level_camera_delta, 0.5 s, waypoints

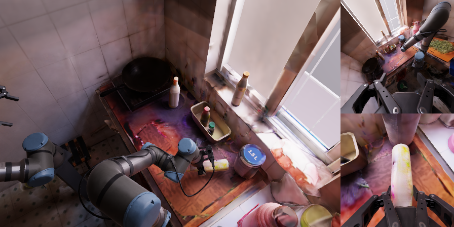R 172 1210 483, 36 93 6, 14 1 -99, 60. L -528 657 458, 71 68 17, -1 25 -97, 88. Camera 1291, 0 82 57, 100 0 0

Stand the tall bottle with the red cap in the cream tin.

R534358611538543531461 L500500500
